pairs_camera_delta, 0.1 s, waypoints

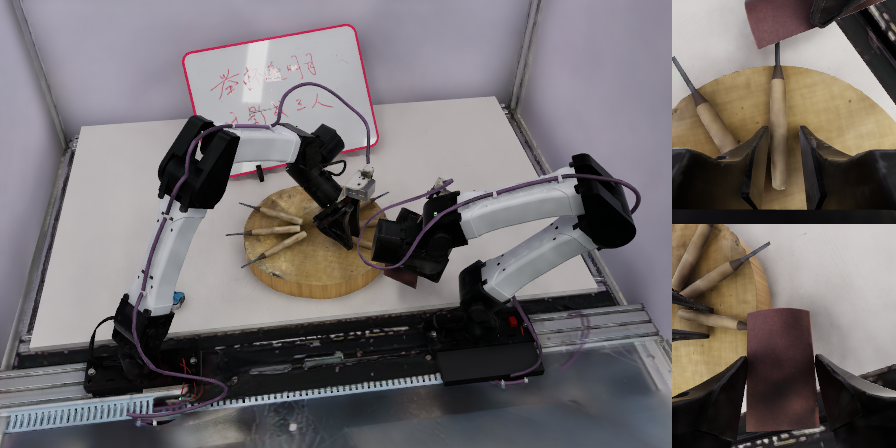R 135 62 1314, -2 -12 99, 91 41 7, 66. L 35 28 1383, 69 71 15, -46 59 -67, 27. Camera 1041, 0 -72 -69

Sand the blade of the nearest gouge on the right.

R: position x=+0 y=+0 z=+0 rotation rx=-0.1 ry=+0.1 rz=-0.1 grip=-20 | L: position x=+5 y=-28 z=-14 rotation rx=+2.4 ry=+1.1 rz=-1.7 grip=+1
